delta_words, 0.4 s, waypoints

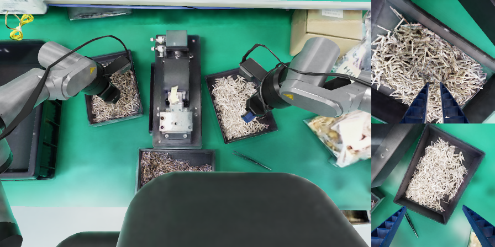R 203 741 257, -11 98 13, 75 0 67, 100. L -242 855 330, 12 98 13, 73 0 -68, 19. Camera 881, 0 96 26, 100 0 0

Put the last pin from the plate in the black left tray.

R right 0 tipaway 0 open 1 L up 13 tipaway 0 open 1
